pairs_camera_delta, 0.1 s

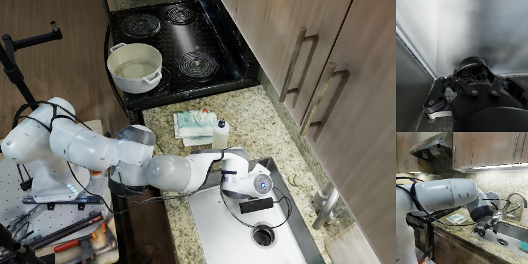R 197 247 1426, -7 21 97, -98 16 -10, 84. Camera 1149, 0 -60 -80

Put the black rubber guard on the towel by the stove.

position x=-1 y=-35 z=-63 rotation rx=-0.5 ry=-0.5 rz=+0.1 grip=-18
